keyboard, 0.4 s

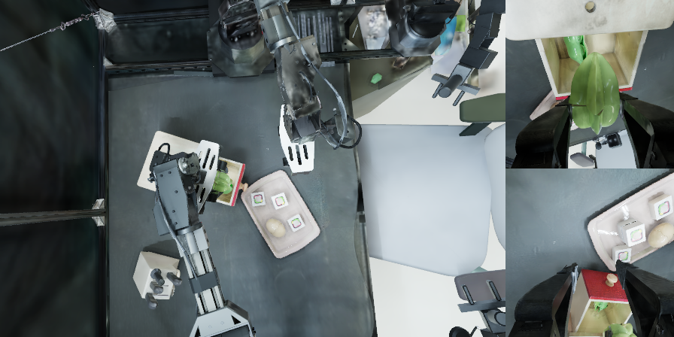R 87 648 113, 5 98 -18, 9 -18 -98, 37. L -77 666 50, 24 97 -1, 28 -6 96, 43. Camera 810, 0 99 12, 100 0 0

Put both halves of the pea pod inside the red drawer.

R> x1 L> a11 f41 w13 i7 q2 x11
